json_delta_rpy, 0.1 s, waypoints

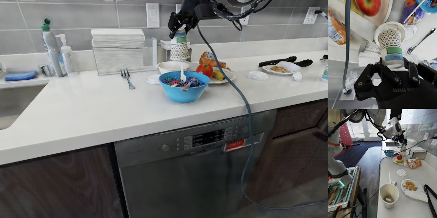R 785 218 184, 60 1 -80, -7 100 -3, 66. Camera 197 662 248, 73 -46 -50, -54 -84 0

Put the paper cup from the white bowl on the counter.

{"arm": {"position": {"x": -36.3, "y": -10.9, "z": 31.1}, "rotation": {"roll": -8.3, "pitch": 7.0, "yaw": 6.6}, "grip": 0.75}}
